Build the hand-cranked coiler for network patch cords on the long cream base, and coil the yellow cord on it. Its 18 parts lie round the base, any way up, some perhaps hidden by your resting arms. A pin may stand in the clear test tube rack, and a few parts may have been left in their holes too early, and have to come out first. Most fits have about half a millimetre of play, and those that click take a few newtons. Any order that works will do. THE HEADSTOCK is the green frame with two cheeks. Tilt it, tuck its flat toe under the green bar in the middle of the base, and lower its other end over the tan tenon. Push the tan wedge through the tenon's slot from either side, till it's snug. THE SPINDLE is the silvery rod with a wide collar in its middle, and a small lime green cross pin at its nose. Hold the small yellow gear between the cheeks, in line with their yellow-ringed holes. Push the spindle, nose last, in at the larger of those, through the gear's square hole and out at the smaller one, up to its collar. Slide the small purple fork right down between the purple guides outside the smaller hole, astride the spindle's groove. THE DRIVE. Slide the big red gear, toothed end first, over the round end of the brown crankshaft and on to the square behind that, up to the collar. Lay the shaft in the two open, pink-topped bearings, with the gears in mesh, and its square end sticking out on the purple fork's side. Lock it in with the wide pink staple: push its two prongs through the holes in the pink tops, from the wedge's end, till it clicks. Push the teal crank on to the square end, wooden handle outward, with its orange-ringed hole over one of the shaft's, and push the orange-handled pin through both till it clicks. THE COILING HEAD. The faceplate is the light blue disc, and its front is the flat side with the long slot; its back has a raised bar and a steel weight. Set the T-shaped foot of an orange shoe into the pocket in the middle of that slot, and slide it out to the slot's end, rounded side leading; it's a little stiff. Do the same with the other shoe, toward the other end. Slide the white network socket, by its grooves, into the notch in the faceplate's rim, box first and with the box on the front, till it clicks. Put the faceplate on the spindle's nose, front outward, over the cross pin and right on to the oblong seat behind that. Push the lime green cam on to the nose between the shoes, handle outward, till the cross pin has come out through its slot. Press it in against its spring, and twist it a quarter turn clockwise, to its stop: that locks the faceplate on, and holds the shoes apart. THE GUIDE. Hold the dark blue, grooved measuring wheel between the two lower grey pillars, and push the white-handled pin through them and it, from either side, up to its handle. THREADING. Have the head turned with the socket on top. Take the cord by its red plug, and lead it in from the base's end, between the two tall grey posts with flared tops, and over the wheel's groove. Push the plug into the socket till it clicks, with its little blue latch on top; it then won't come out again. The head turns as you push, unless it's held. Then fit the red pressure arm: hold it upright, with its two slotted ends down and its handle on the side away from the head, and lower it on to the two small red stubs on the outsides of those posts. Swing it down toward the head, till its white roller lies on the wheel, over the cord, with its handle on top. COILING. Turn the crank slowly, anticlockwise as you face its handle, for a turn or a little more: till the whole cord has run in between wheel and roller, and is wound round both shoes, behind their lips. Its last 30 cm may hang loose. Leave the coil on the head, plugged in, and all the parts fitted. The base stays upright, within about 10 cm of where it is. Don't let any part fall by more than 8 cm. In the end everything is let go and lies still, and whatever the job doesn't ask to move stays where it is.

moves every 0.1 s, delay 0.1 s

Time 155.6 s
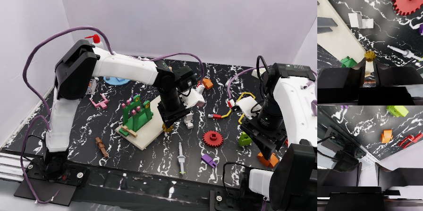C544 R577641353504600505576494564045 L506666400524596516532508406023

L516487498504503492490
L517487499505503492490
L516488500505503492490
L515488499505503493490
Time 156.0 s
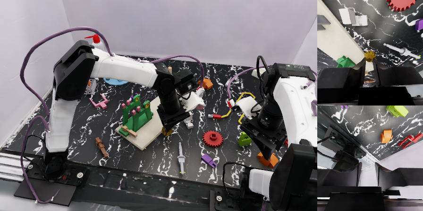C544 R577641353504600505576494564045 L506666396524596514531506405023

L516487500505503492490
L516486503505503492490
L516486505505503492490
L516486508506503492490
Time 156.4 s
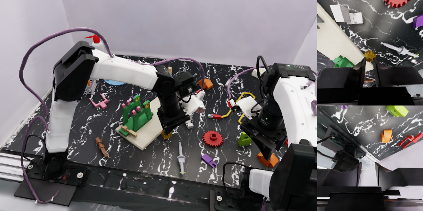C544 R577641353504600505576494564045 L506667394524596513530505405023

L516486508506502492490
L516486509506502492490
L516486509506502492490
L515486509506502492490
L514489508505502493490
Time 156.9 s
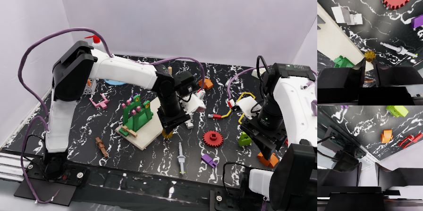C544 R577641353504600505576494564045 L507665395527595514530505405023

L511493507504502495490
L507497505503501498490
L504499504
L502499503
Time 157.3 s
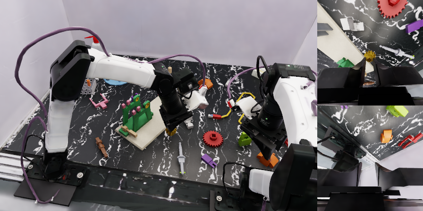C544 R577641353504600505576494564045 L510663396531594516529507404023

L501499502
L501500502
hold
hold
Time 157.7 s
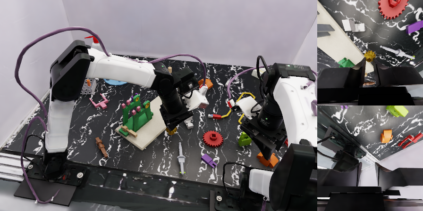C544 R577641353504600505576494564045 L510663396532593517529508405023

hold
L499503499
L499503499
L498503499
L498503499
L500508500500500500490
L501511501501501499490
L501514501502501498490
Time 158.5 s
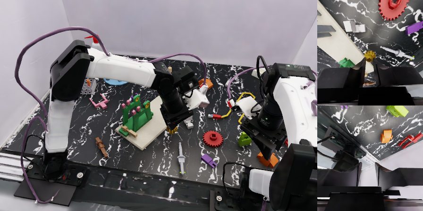C544 R577641353504600505576494564045 L511662397533593518529508405023

L499517500
L495519498
L495514498
L495513498500501501490
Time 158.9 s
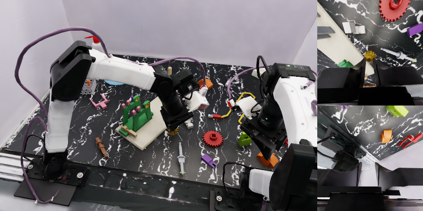C544 R577641353504600505576494564045 L511665397534592519529509405023

L494514498500501502490
L494513498
L494512497
L494511497
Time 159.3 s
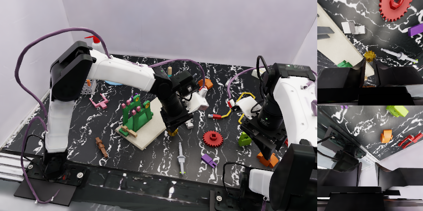C544 R576641353504600505576494564045 L511666397534592519529509405023

L494511497
L494511498
L494511498
L495509498
L497506499
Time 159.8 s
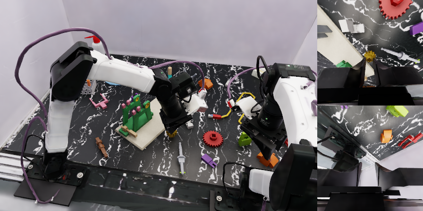C544 R577641353504600505576494564045 L510668396533592519528509405023

L499503500
hold
hold
hold
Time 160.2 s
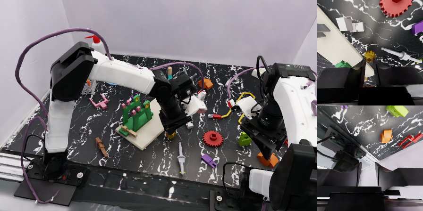C544 R577641353504600505576494564045 L510669396533593519528509404023

L499500499500500500522
L499500499500500500522
L499500499500500500521
hold
hold
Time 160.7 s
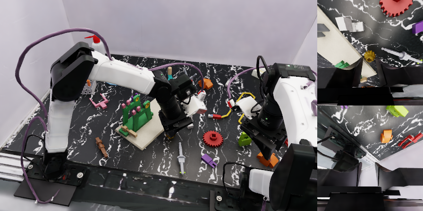C544 R577641353504600505576494564045 L510669396532593519528509404044

hold
L495487499
L491475498501498501500
L494468499504493495500
L499461500508488488500
L505464501511483481500
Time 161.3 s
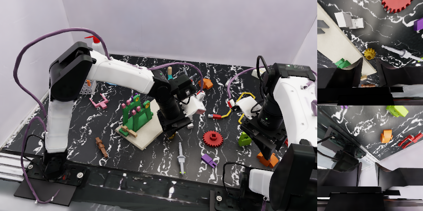C544 R577641353504600505576494564045 L508666395532592522530512405044

L506474501512480479500
L507485502512477478500
L508491503512475477500
L508490504512474476500
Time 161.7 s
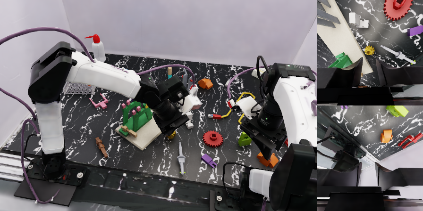C544 R577641353504600505576494564045 L506664393539585535544516412044

L509487505513474474500
L510484506513474473500
L509484506513474473500
L509484505513474473500
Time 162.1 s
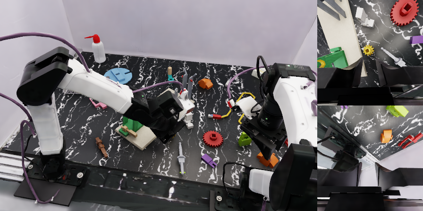C544 R577641353504600505576494564045 L505667391543573554565517426044

L507484505513473474500
L505485505513473474500
L503487505513473474500
L500492505513474476500
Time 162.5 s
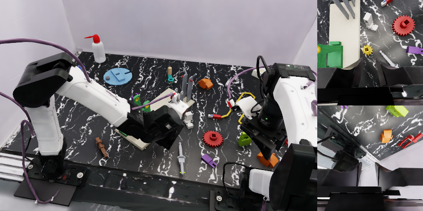C544 R577641353504600505576494564045 L506666389543557570580511442044

L498497504512475479500
L498497506509480484500
L498497506507485487526
L499497505505488490526
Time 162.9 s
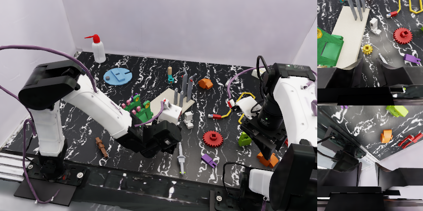C544 R577641353504600505576494564045 L506667388538545581590504456051

L499500502504490492518
L499504500504492494500
L500503499504493495500
L500500501503494495500
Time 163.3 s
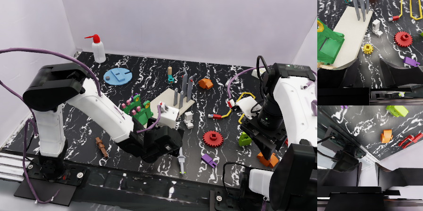C544 R577641353504600505576494564045 L506669387536541584592501461069

L499498503502495496500
L500496504502495497500
L500495504502496497500
L499496504502496498500
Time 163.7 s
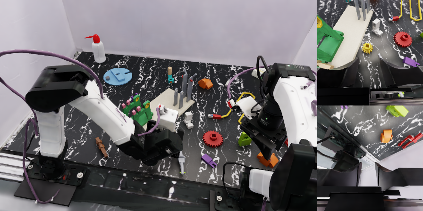C544 R577641353504600505576494564045 L506669387535540585593499462069

L499496504502497498500
L500497503502497499500
L500497503
L501498502
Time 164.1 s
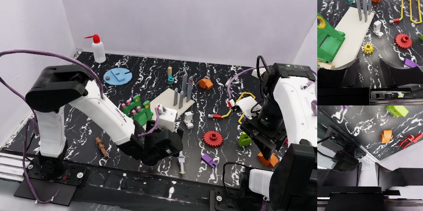C544 R577641353504600505576494564045 L506669388533539586594498465069

L502498501
L502498500
L502499500
hold
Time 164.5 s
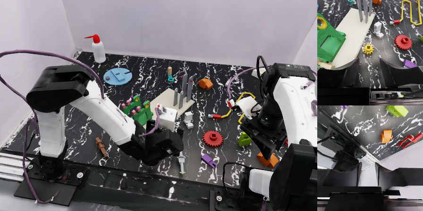C544 R577641353504600505576494564045 L506668388533538587594498465069

hold
hold
hold
hold
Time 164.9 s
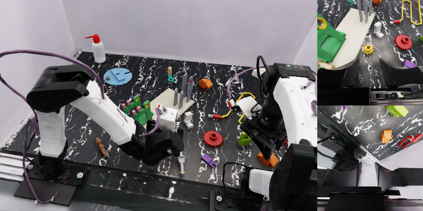C544 R577641353504600505576494564045 L506668388533538587594499465069

L501502507500498500500
L503504514500496500500
L503504513500496500500
L502504517500495500500
L502503516500495500500
L503502515500496500500
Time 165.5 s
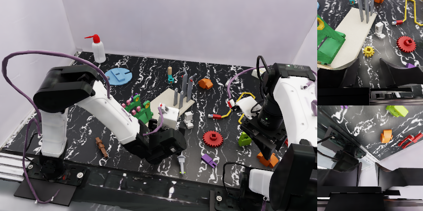C544 R577641353504600505576494564045 L507670391529539588595500469069

L501502512500497500500
L500502511500497500500
L500502510
L502503512500497500500
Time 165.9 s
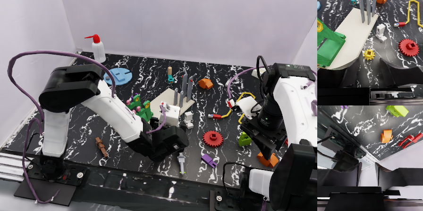C544 R577641353504600505576494564045 L508671394526539588596500471069

L502503513500496500500
L503502512500497500500
L501500508
L498500506
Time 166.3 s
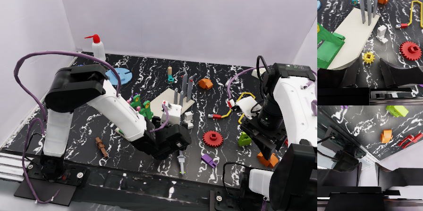C544 R577641353504600505576494564045 L509672396524539589596500474069

L498500504
L498500504
L498500504
L498500504
L499500503
